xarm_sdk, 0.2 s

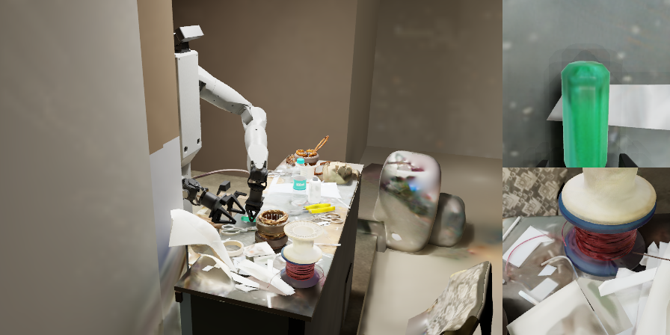R 444 -253 184, 93 -2 -37, -2 -100 -2, 89. L 388 61 22, -13 -3 -99, -8 100 -2, 33. Camera 1002 -1657 928, -32 88 -34, 94 34 0
right.set_servo_cartesian([444.1, -253.4, 184.2, -177.4, -68.5, -3.7])
right.set_gripper_position(844)
left.set_servo_cartesian([388.3, 61.3, 22.0, -178.6, -7.7, -175.8])
left.set_gripper_position(312)

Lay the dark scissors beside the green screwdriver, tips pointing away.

left.set_servo_cartesian([387.8, 59.4, 22.3, -178.8, -7.9, -176.0])
left.set_gripper_position(328)
